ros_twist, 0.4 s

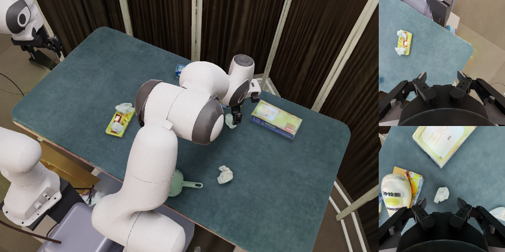R 633 -263 69, 0 0 -100, -77 -64 0, 85. L 386 443 282, 0 1 -100, -48 88 1, 84. Camera -131 -466 1179, 47 25 -84, 48 -88 1

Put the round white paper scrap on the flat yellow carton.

right_twist: {linear: {x: 0.000, y: 0.000, z: -0.004}, angular: {x: -0.01, y: 0.00, z: 0.01}}
right_gripper: {position: 0.085}
left_twist: {linear: {x: 0.000, y: 0.000, z: 0.000}, angular: {x: 0.00, y: 0.00, z: 0.00}}
left_gripper: {position: 0.085}
